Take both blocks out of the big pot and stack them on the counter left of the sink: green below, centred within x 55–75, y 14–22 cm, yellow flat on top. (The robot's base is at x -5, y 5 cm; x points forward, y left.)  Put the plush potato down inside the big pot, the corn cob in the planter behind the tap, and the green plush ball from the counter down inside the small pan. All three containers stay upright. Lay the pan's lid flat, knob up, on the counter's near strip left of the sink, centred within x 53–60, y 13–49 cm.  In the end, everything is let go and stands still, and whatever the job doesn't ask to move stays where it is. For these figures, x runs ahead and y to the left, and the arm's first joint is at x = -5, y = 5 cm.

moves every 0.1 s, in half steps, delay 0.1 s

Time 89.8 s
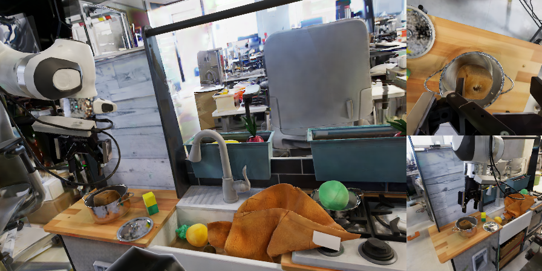C517 R407563415476597502403476510080e410432317

hold
hold
hold
hold
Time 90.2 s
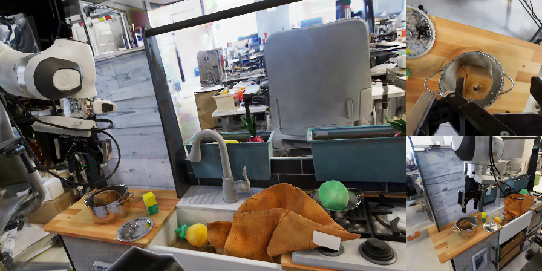C517 R407563415476597502403476510080e410432317

hold
hold
hold
hold
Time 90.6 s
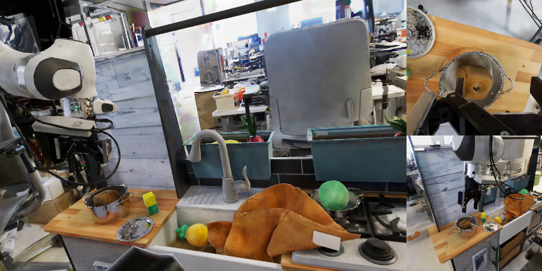C517 R407563415476597502403476510080e410432317

done
